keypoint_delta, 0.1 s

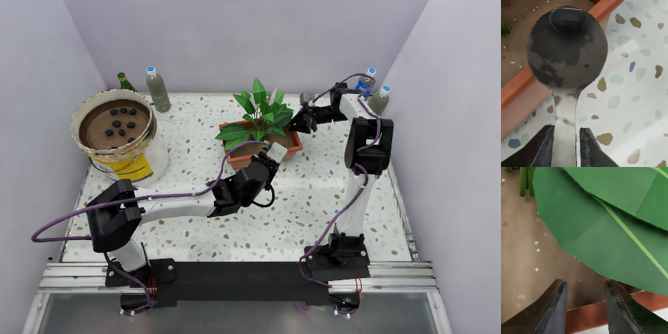R 165 830 665, -94 33 7, 2 -15 99, 20. L 78 772 459, 48 30 82, 84 10 -53, 12. Camera 951, 2 86 51, 100 -2 0

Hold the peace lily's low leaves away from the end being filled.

R500500500500501495500499504 L528493538451513522468512504
